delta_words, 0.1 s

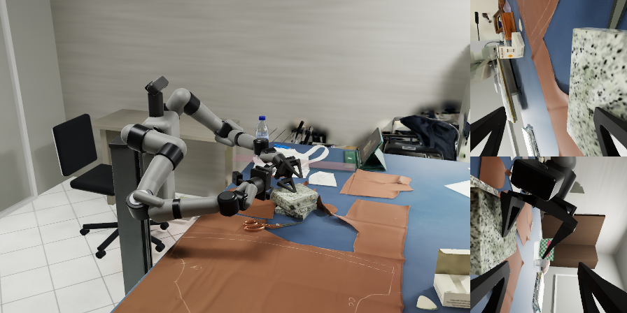R 131 619 1465, 61 8 78, 5 -100 5, 64. L 229 665 1532, 47 43 -77, -20 90 38, 78. Base. Camera 793, 0 34 94, 100 0 0

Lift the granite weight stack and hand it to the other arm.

R close 1 L left 6 down 18 away 11 tipaway 1 tipleft 1 open 2 B500500499
